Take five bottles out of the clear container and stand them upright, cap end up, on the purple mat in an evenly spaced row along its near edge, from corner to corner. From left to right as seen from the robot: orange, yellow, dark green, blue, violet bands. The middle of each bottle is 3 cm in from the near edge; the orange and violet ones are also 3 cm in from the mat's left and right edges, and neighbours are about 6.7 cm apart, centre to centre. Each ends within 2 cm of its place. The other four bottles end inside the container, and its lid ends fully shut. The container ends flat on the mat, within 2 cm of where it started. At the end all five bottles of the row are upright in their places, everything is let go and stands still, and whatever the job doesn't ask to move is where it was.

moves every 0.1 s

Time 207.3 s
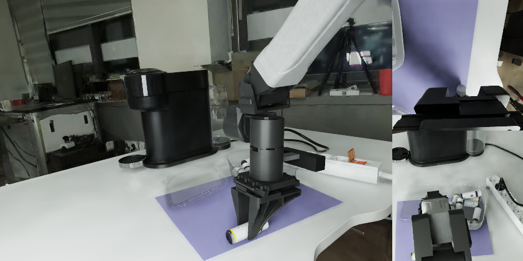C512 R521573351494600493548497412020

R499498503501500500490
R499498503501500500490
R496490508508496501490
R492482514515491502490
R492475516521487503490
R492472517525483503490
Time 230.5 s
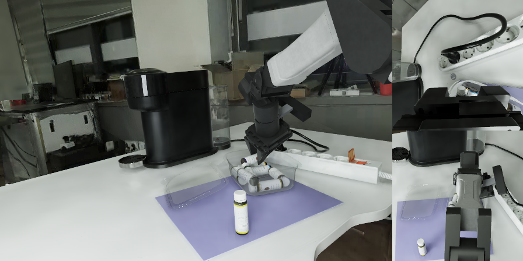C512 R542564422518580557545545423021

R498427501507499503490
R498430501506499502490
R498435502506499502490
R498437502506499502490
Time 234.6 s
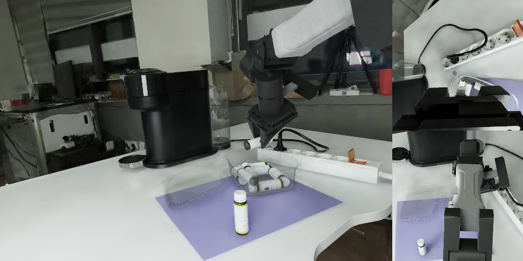C512 R544552415520583552543540419021

R502470454493507505490
R501471454493507505490
R502478452491507504490
R504486448489507504490
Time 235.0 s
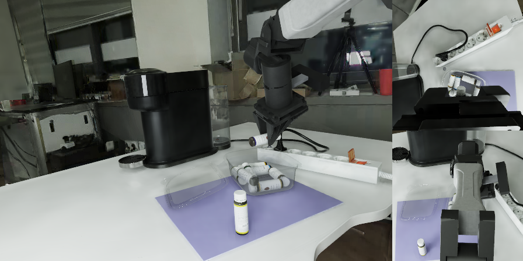C512 R545547403520588544538535414021

R505491447488507503490
R506492445487507503490
R505491446488507503490
R505490450489507503490
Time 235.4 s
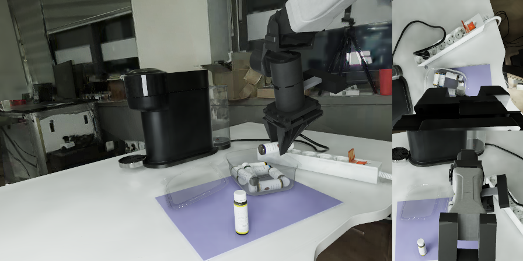C512 R548549388521593530533522408021

R505494452490508504490
R504498455491508504490
R503512461492507503490
R502522470492506503490
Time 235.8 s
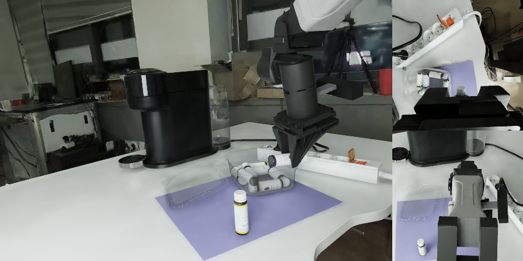C512 R550553376521596518528511405021

R501526479493505502490
R499530487495505502490
R499537490496505502490
R500533492496505502490
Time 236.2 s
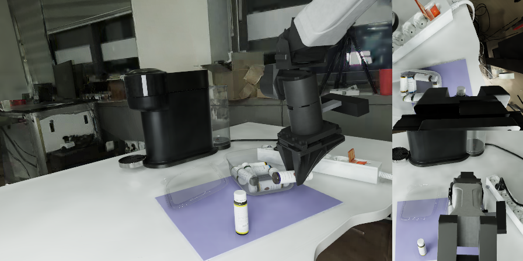C512 R550561371521597511525505403021

R501536490495504501490
R501534491496503501490
R501533492497502500490
R502533491496502500490
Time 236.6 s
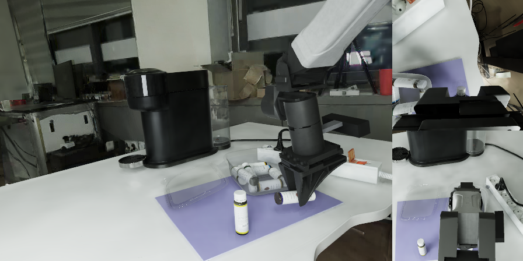C512 R550570368521598506525501403021

R501527492496502499490
R501521493497502500490
R502514490497502499490
R504512487495502499490
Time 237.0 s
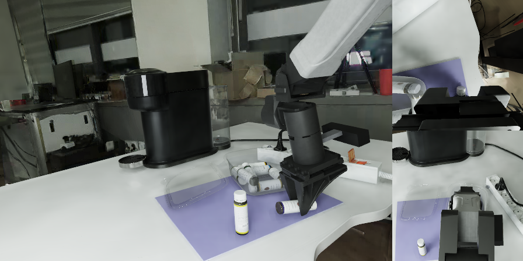C512 R550573367521598504525499403021

R502506490497502499490
R502499493499502500490
R502500493499502500522
R502500493499502500522
R501500494499502500518
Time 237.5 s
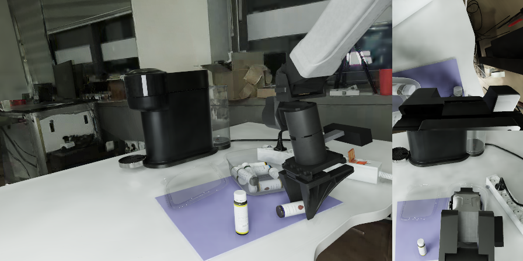C512 R551573365522598500525495403042

R499501503503502501500
R499501503503502501500
R499501503503502501500
R493496507504501508500
R487491511505500515500
R485493509503500520500
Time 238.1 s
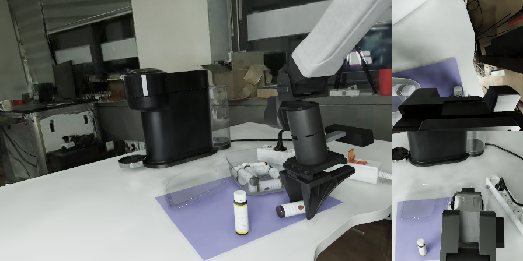C512 R550573365517598500524495403042

R484496507502500522500
R488496503501500517500
R493496499499500514500
R495496497499500514500
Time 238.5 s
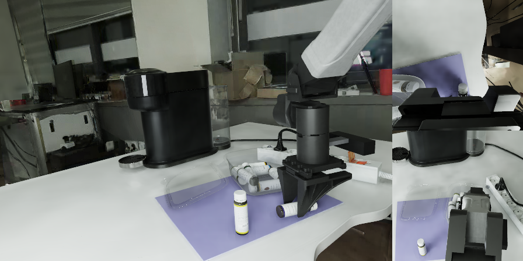C512 R547573367501600500524499403042

R498498497499500511500
R501499497499500508500
R502499494498500505500
R502499491497500503500
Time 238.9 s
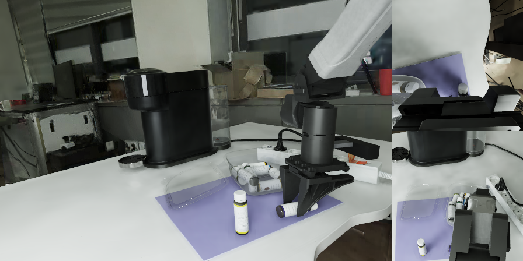C512 R547572367493600498524500403042

R502500491497500501500
R503500491
R504501491
R504501491
R504501491
R504501491
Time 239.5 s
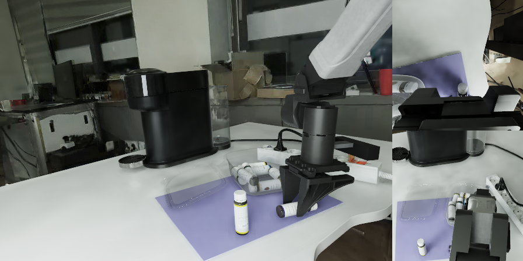C512 R547572366493600498524499403042

R503500492
R503499495
R501497498
R500497499
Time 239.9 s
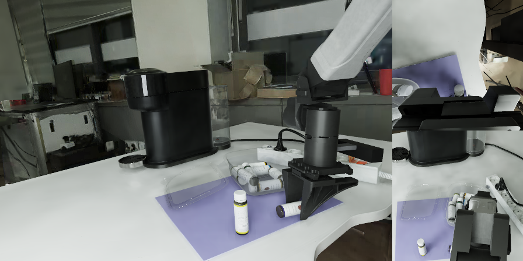C512 R548573365493600495524497403042

R500497500
R500497501
R499496502
R500496502
R499496502
R499497502
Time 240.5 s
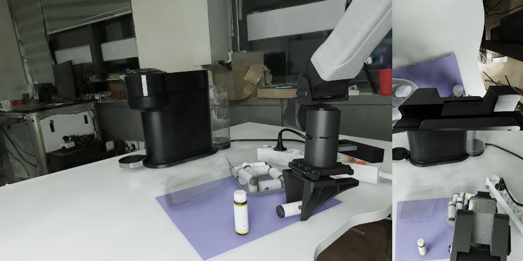C512 R548573364493600495524496403042

R499497502
R499497502
R499498502
hold
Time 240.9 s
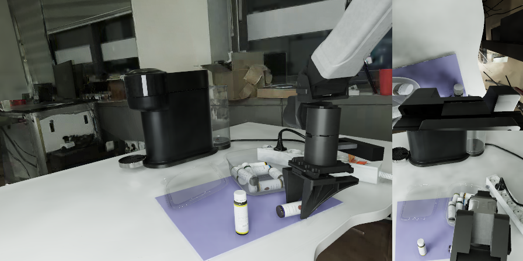C512 R548572364493600495524497403042

hold
hold
R500501501500500500468
R500501501500500500468
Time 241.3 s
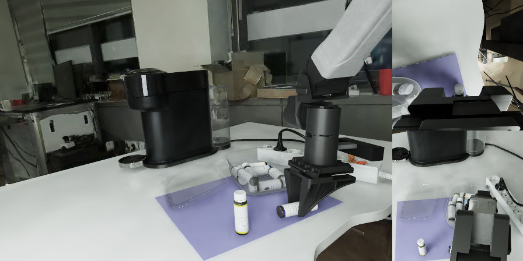C512 R548572364493600495524497403025

R500501501500500500480
R500500501501500500490
R500500501500500500490
R500500501500500500490
R505490504506497494490
R510479507511494488490
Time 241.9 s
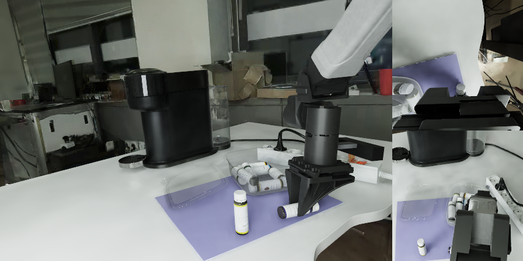C512 R548571365493600497524498403020

R514470512516492483490
R518466516519491479490
R518472515519491477490
R520480512517491476490
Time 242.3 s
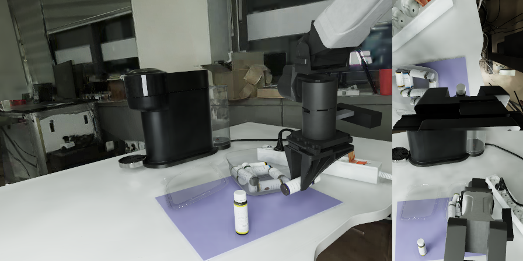C512 R551560369507599514532511406020

R522486511516492475490
R523488513517492475490
R522487515518492475490
R521485517519492475490
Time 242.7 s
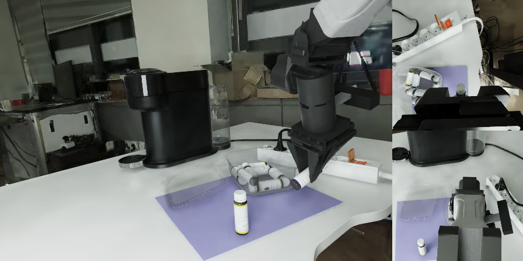C512 R556557370525593528543516411020

R520483519519492475490
R520482519520492475490
R519481519520492475490
R519480518520493475490
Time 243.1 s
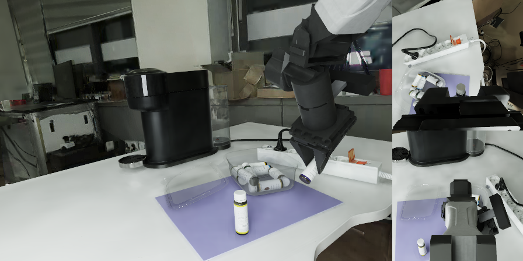C512 R560554372538582542553518417020

R516481519521493475490
R513483519521494476490
R510492516520493476490
R507499515518493475490
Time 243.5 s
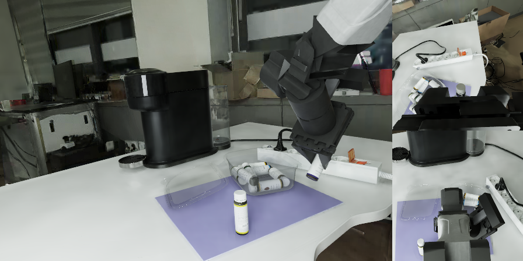C512 R564553375550564559566516427020

R506498514519494476490
R504493516520494477490
R504492515521494477490
R504493513521494477490
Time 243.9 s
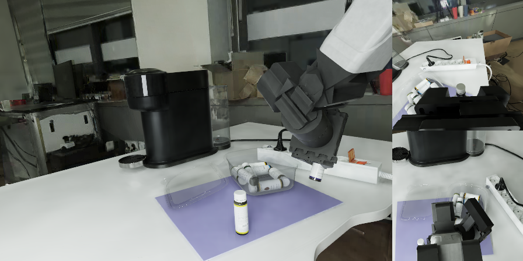C512 R564553377553546571575513435020

R504496510520495478490
R503498508519496478490
R502502506518496481490
R501505505518496483490
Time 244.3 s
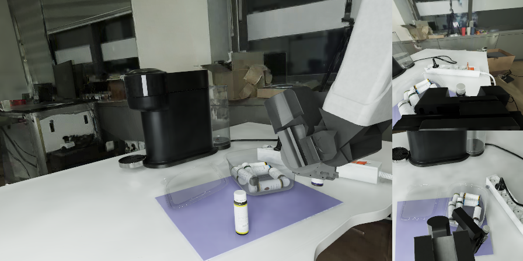C512 R565556379553524581583505445020

R502509503515497488490
R502510503512499492490
R503508501509501496490
R503510500506502498490
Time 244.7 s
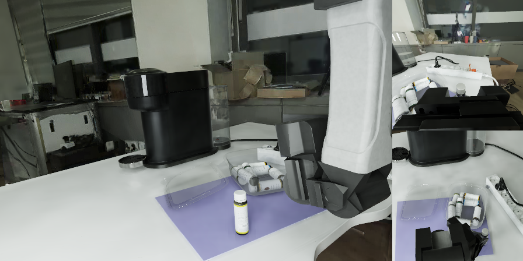C512 R565561380551510586586500449020

R503512498503502499490
R503514497
R504514495500502499490
R505514494498502498490
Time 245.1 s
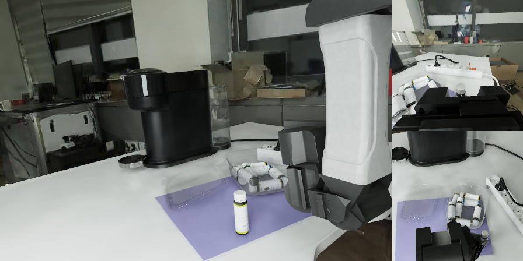C512 R566564380551509586586500449020

R506513492497502497490
R505513492497502497490
R504508494498502498490
R504504495500502499490
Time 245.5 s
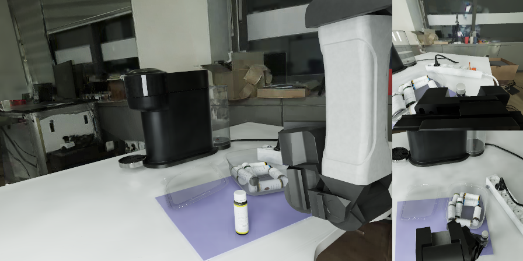C512 R566564380551509586586499449020

R504504495
R504504495
R504504495
R504504495
R503504495
R504504495
R504505496
R503505496
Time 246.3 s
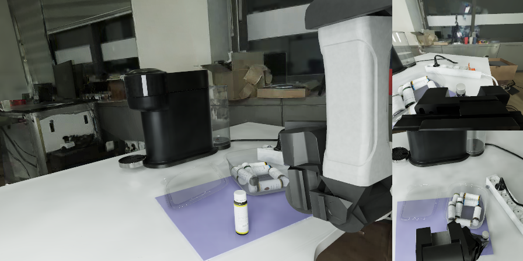C512 R566564379551509585586500449020

R502505497
R501503498
hold
hold
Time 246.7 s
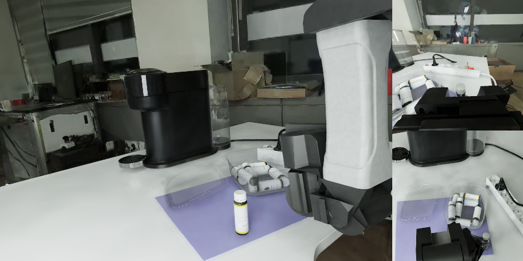C512 R567564378552509585585499447020

hold
hold
R499500500499500500527
R499500500499500500527
R495486497501501501521
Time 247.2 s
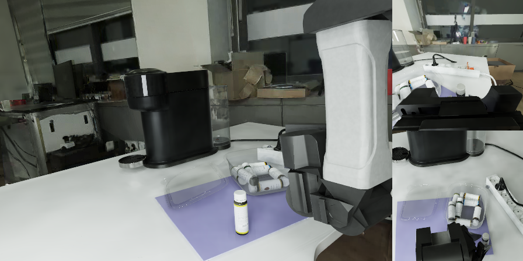C512 R567564378553509585585499447047

R492473493502502502500
R489464491501500503500
R488457493501498503500
R493456494498496504488
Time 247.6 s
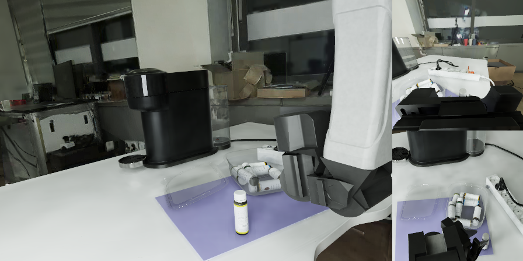C512 R563554376551508586586501449042

R497460493493494503488
R496454496490487506500
R491449500487481509505
R487453502485476511500
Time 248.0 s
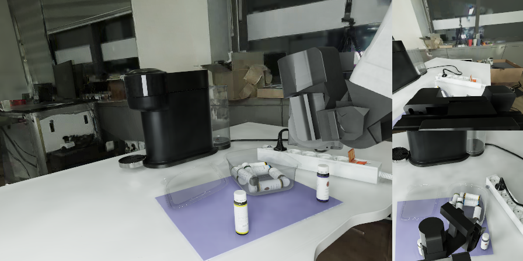C512 R562538375544512589589504455035

R488462503483475511500
R479488510479473510500
R473510514477472510500
R467524517476471510500
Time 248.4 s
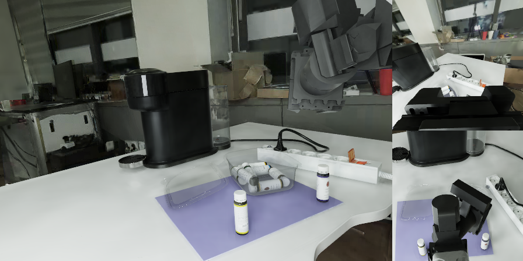C512 R558525381521526594596510476034

R466527518477472510500
R464527519478472511500
R464522519480472512500
R464518520481473513500
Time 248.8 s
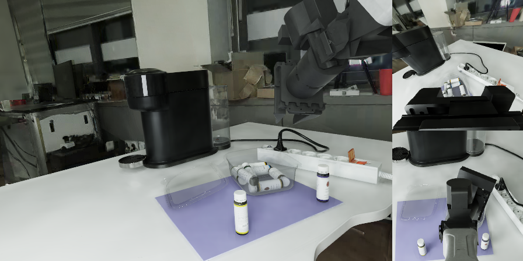C512 R549532389497543590599515496034

R465517519482473514500
R466519519482474514500
R467521517482474513500
R470523516482476512500
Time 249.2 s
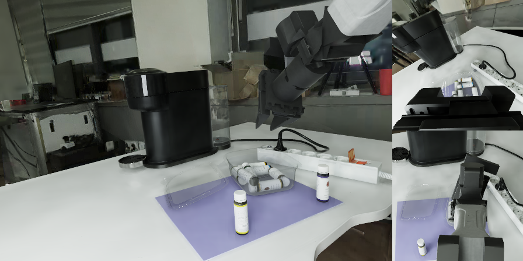C512 R540537399473553580595527514034

R474521513484478511500
R481516506486483508500
R488516501488487506500
R493515499490491504500
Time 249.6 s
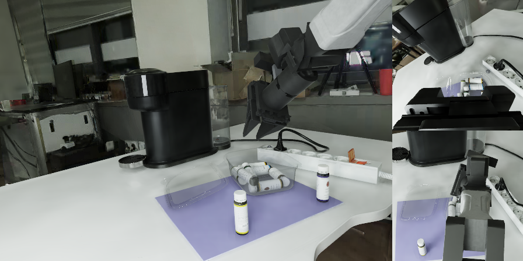C512 R534543404459559570591535524034

R497514500492493504500
R501510498493495503500
R503508498494497502500
R503506499495498502500
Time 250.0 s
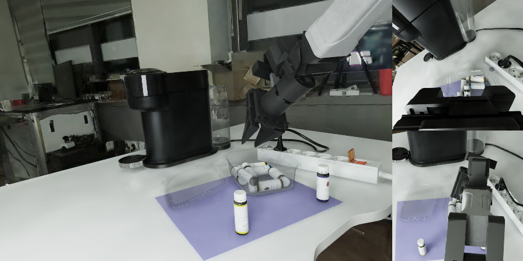C512 R533547404457561566590536525034

R502504500496498502500
R503505497496498502500
R503506495496498502500
R504506494495498502500
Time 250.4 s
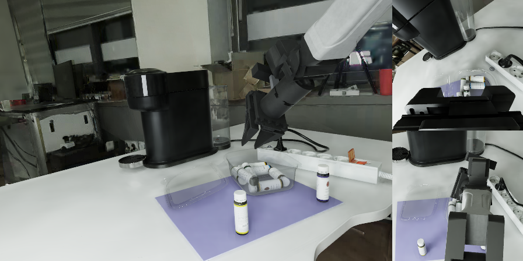C512 R533548404457562565590536525034

R504508493495498501500
R504507493495498501500
R504508493495499501500
R504507493495499502500
R504507493495499502500
R504507493495499502500
R504507493495499502500
R504507493495499501500
R503507494496499501500
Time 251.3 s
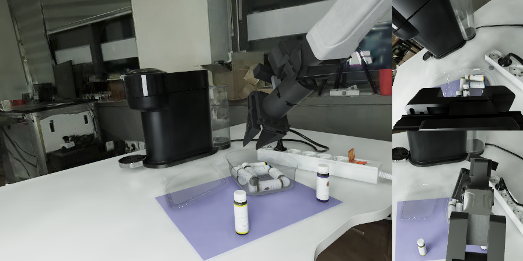C512 R534549404456563564589538525034

R501506495497499501500
R499504497
R499502498
hold
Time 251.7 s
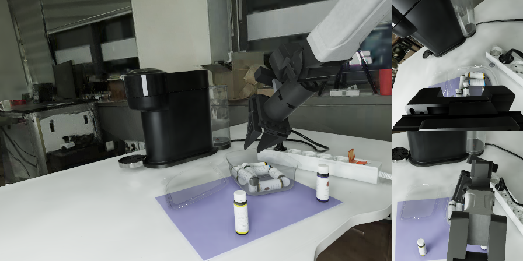C512 R534550402455564562589539525034

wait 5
R500498501
R500498501
R500498501
R500498501
R500498502
R500498502
R500498502
R500498502
R499497504
R499497507
R498496510502500500500
R497496512
R497496513503500500500
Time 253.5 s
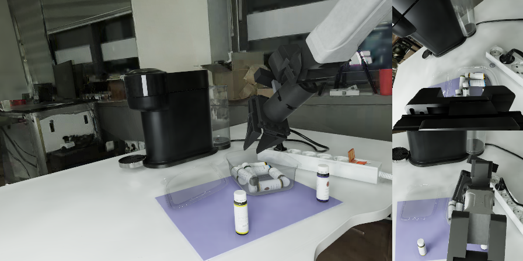C512 R534551403455564562589539525034

R497497513
R497498512
R497498513
R497498514
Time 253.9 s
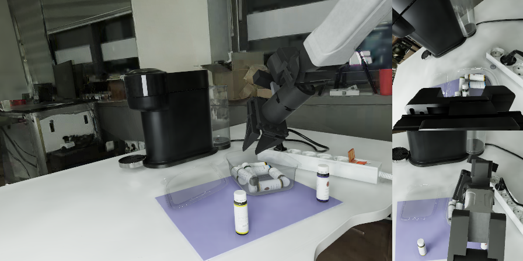C512 R534552405455564562589539525034

R497497513
R497498514
R497499513
R497499513
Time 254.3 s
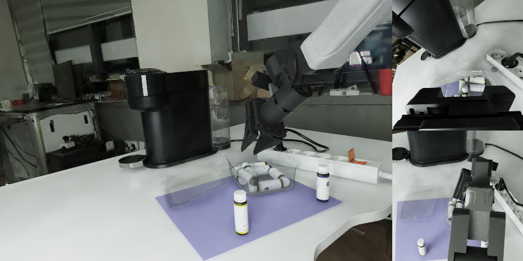C512 R533553407454564562589539525034

R497500512
R497500512
R497500512
R497499512
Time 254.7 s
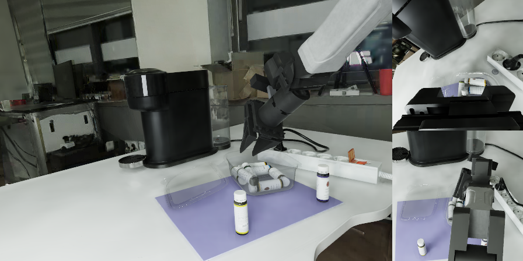C512 R533555409454564562589539525034

R497498513503500500500
R497498514503500501500
R497497511
R498499510
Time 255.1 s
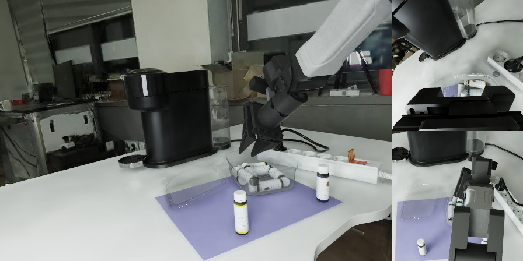C512 R532556411454563562589539525034

R498500508
R498501507
R498503507
R498505506
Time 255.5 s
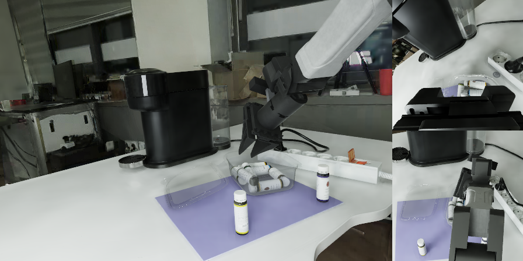C512 R532556411454563563588539526034

R499508504
R499509503
R499512502
R499513502
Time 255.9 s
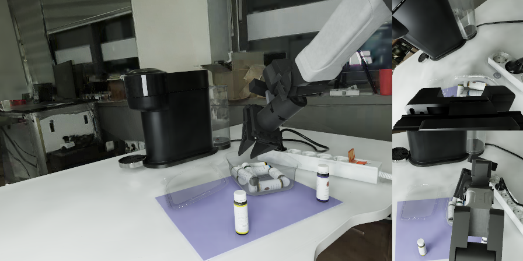C512 R532558412454562564588539526034

R499512502
R499512501
R499512502
R499510502
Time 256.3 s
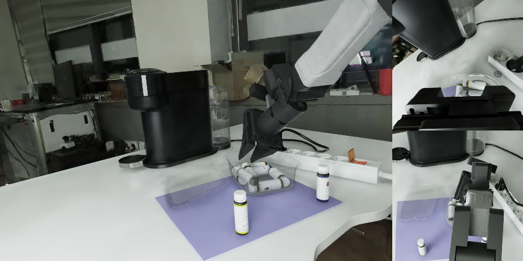C512 R532560412454562564588539526034

R500512502500500500500
R500512501
R500512501
R500512500499500500500
